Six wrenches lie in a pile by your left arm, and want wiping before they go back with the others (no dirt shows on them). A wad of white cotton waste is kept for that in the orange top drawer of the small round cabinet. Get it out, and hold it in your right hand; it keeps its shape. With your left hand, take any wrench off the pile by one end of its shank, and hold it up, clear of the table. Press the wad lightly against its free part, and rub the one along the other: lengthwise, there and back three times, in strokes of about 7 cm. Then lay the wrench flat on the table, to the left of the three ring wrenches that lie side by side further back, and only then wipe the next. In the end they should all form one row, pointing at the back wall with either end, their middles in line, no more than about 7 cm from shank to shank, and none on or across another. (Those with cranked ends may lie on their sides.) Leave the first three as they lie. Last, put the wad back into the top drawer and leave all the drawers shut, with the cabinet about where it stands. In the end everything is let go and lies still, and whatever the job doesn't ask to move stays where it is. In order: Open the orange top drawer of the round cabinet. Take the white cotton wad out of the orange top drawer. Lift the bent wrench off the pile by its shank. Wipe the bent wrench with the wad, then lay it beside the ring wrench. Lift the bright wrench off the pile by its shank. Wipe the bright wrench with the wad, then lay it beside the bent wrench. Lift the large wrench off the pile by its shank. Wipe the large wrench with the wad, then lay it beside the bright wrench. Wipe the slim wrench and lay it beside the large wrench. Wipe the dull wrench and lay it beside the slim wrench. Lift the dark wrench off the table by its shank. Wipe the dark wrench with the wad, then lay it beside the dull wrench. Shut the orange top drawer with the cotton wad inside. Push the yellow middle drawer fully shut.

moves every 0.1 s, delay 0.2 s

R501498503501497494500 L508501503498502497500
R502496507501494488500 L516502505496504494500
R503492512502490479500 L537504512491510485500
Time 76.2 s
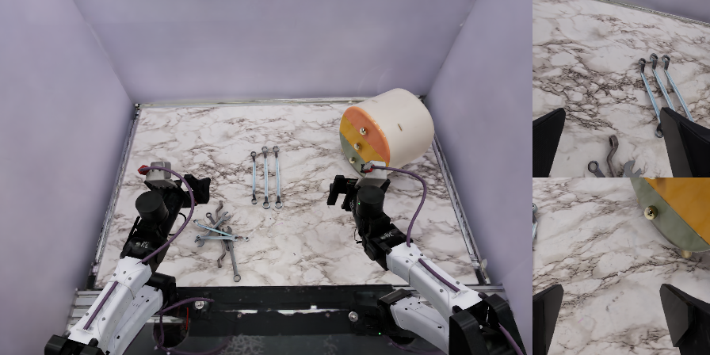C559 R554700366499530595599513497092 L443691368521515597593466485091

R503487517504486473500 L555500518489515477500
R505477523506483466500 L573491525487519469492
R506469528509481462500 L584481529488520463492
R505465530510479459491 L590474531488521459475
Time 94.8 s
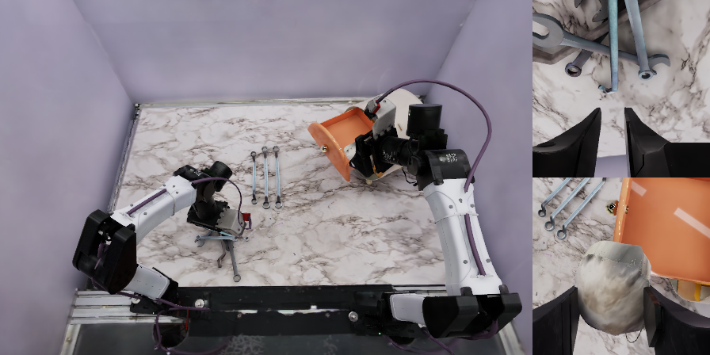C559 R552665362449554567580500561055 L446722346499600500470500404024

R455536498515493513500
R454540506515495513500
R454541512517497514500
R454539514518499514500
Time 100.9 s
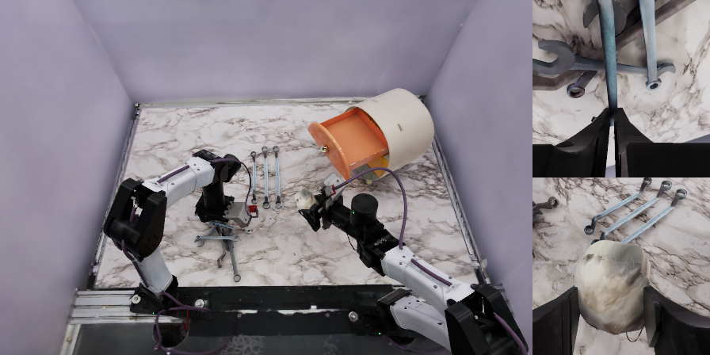C559 R522701353431524568570500571055 L449722351494598481474480406008

R495499504502501503500 L534468498493455498493
R489498508504501505500 L539476496492450498493
R475505518505503510500 L543477496493447497493
R463511524505504515500 L546476499495446496493
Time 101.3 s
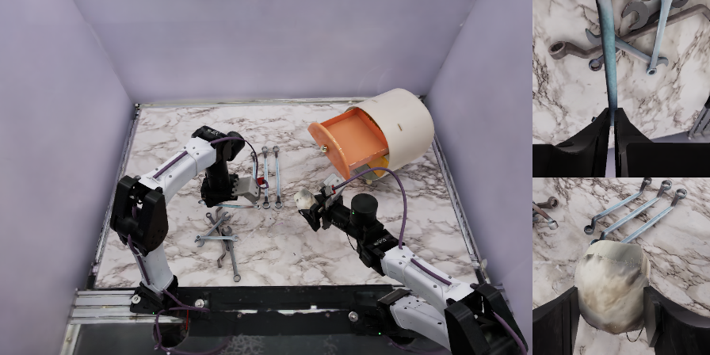C559 R522702354431523568570500571055 L457711355502598479504479402008

R452515531505507520500 L546476499496448495493
R448510536507509524500 L546477501497450495493
R450490538510510525500 L538482500497460496493
R453469542513510525500 L532486501498468496493
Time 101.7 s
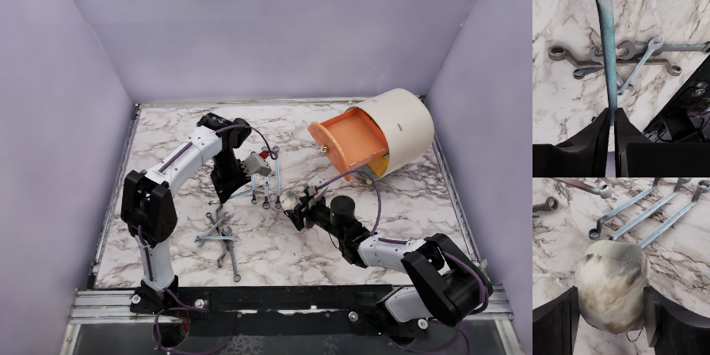C559 R509718358431524568571508570055 L467705357514597481547477415008

R466455536514509522500 L523491501499479497493
R477457527512507518500 L517494502500487497493
R489471515507505512500 L514495504501493496493
R495481508504503508500 L513495505502496496493
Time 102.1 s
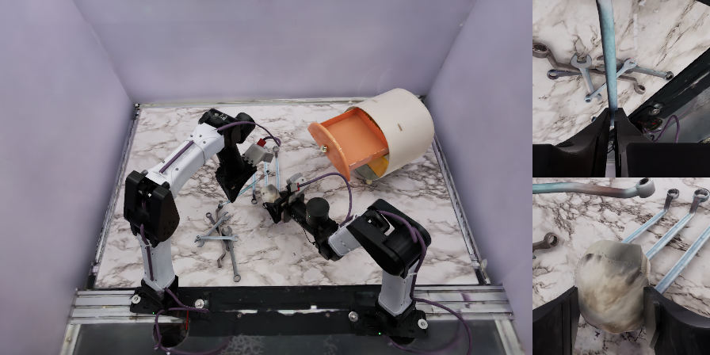C559 R496715368433507574574514566055 L472702356518597483566475429008

R498486505503502506500 L513495505502497496493
R498487503503502505500 L512496505502497496493
R498488503503502504500 L511496505502498496493
R498490503502501504500 L508498504502499497493
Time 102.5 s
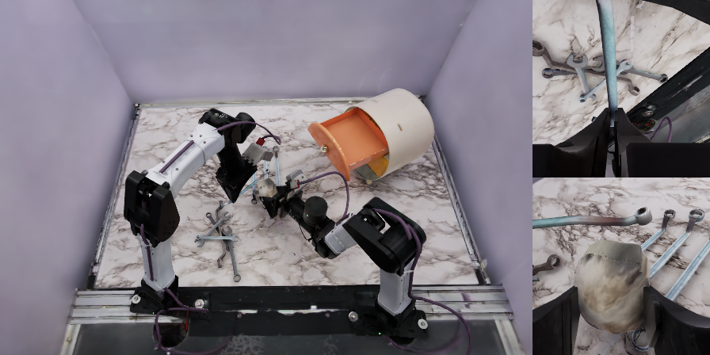C559 R496713370434504575575515565055 L473702356519597483568474431008

R498491502502501503500 L505500504
R499493502502501503500 L503501503
R499496501 L501501502
hold
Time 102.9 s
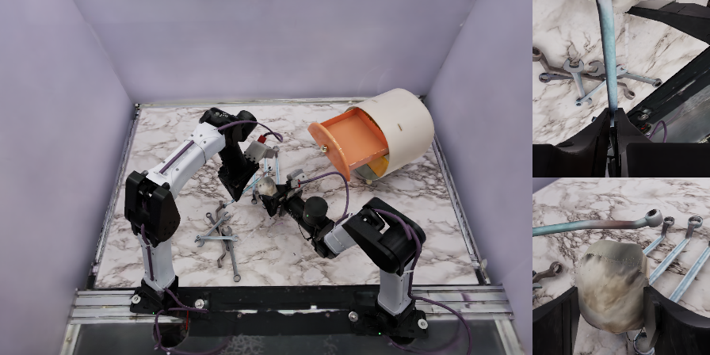C559 R495711370435500576575516564055 L475701357522596484568473432008

hold
hold
hold
R500491500
